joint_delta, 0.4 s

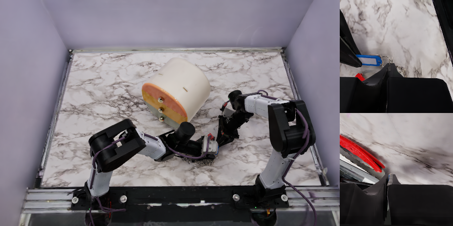R joints 10 105 58 -49 -31 16, 217 -162 26, -20 50 -84, -17 -87 -47, 3. L joints -60 112 46 40 35 17, 156 -136 43, -12 -93 -35, -99 15 -4, 3. Camera -164 38 965, 49 0 -87, -1 -100 0

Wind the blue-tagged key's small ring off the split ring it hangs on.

R486507489517454463497 L502500487533508497497
